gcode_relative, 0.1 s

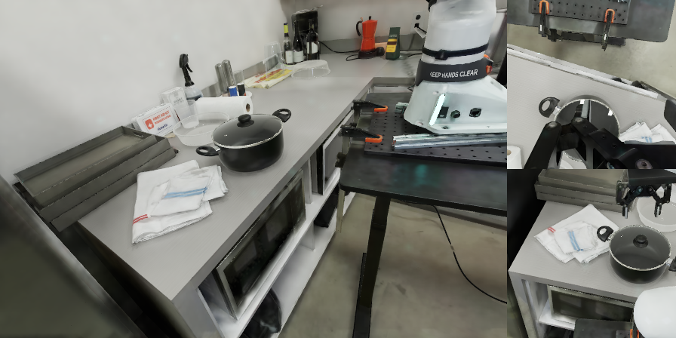R 310 104 457, -15 -3 -99, -12 99 -1, 76. Camera 112 721 459, 45 -70 -55, -88 -43 -17

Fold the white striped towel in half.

G91 G1 X5.6 Y3.3 Z-4.0 A0.0 B-0.1 C0.8 S75.9
